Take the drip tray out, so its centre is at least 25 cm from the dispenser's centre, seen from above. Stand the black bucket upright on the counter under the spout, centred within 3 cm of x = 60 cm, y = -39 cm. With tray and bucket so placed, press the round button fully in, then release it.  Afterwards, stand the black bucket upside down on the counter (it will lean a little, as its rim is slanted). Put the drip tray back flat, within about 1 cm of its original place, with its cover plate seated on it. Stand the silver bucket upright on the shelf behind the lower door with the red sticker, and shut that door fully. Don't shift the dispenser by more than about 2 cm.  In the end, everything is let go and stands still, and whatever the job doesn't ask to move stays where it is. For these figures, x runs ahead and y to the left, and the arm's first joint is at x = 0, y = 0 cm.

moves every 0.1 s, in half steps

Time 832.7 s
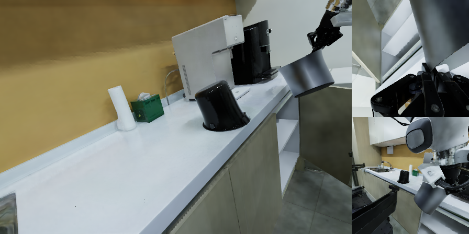C519 R649538455486586549402480507005e616427331

R540570499497494496495
R545572504497494494495
R546572508499492494495
R550576507501490496495
R542562506499492496495
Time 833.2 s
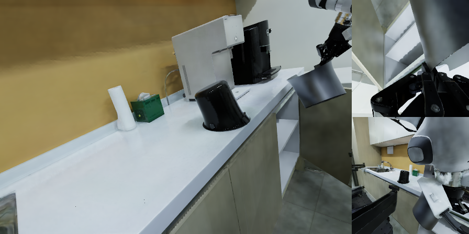C519 R658553453486587547402482503005e619433340

R539568513499494496495
R534572520
R533582526
R528568521
R527574527
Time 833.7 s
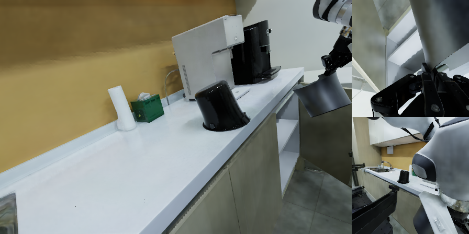C519 R663565455485587547402483501005e622440349

R525576534
R524584540504500497495
R523572534
R519578537504500497495
R516582542506502497495
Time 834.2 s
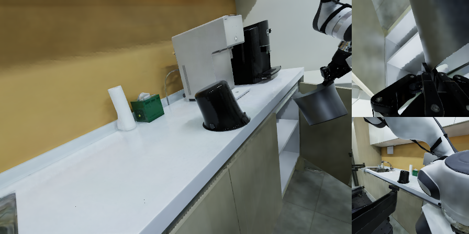C519 R665578460483586548402481500005e626449357

R513588546508502499495
R511576539506502497495
R507580539508500497495
R502580542512498498495
R497586547514498499495
